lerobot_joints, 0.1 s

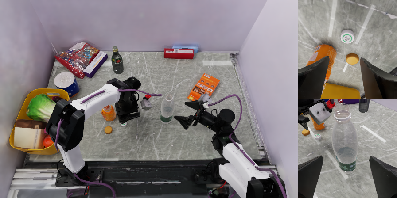R joints 7 49 11 33 -45 -1, 249 -151 175, 61 79 -4, 79 -61 -2, 86. L joints -37 102 77 -58 3 39, 268 122 86, 7 -11 -99, -97 -25 -4, 60. Camera -185 19 961, 53 -2 -85, -2 -100 2
{"right_j1.pos": 7.1, "right_j2.pos": 48.7, "right_j3.pos": 11.5, "right_j4.pos": 33.4, "right_j5.pos": -45.4, "right_j6.pos": -0.8, "right_grip.pos": 100, "left_j1.pos": -36.5, "left_j2.pos": 102.1, "left_j3.pos": 76.6, "left_j4.pos": -57.9, "left_j5.pos": 2.7, "left_j6.pos": 38.9, "left_grip.pos": 70}

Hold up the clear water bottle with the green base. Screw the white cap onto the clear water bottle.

{"right_j1.pos": 7.2, "right_j2.pos": 48.7, "right_j3.pos": 11.3, "right_j4.pos": 36.0, "right_j5.pos": -46.3, "right_j6.pos": 0.5, "right_grip.pos": 100, "left_j1.pos": -37.7, "left_j2.pos": 105.8, "left_j3.pos": 76.7, "left_j4.pos": -59.2, "left_j5.pos": 1.0, "left_j6.pos": 43.4, "left_grip.pos": 68}
